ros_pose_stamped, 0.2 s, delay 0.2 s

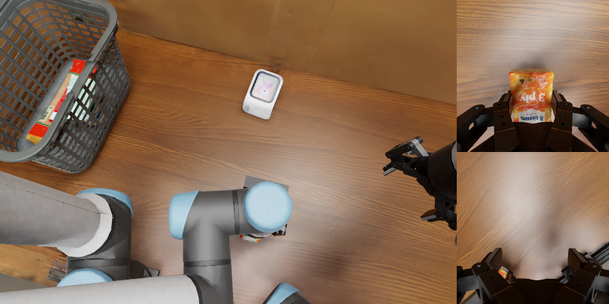R 325 -246 325, -3 1 -100, -67 -74 1, 85. L 229 -15 83, -1 0 -100, 2 -100 0, 47. Camera 141 24 820, 33 9 -94, 26 -97 0
right_pose: {position: {x: 0.3253, y: -0.2464, z: 0.3247}, orientation: {x: 0.933, y: -0.359, z: -0.013, w: 0.001}}
right_gripper: {position: 0.0849}
left_pose: {position: {x: 0.2292, y: -0.0150, z: 0.0828}, orientation: {x: -1.000, y: -0.008, z: 0.004, w: 0.002}}
left_gripper: {position: 0.0472}

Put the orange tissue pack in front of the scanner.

right_pose: {position: {x: 0.3252, y: -0.2464, z: 0.3246}, orientation: {x: 0.933, y: -0.359, z: -0.013, w: 0.001}}
left_pose: {position: {x: 0.2224, y: -0.0313, z: 0.0351}, orientation: {x: -1.000, y: -0.003, z: 0.004, w: 0.002}}
left_gripper: {position: 0.0072}
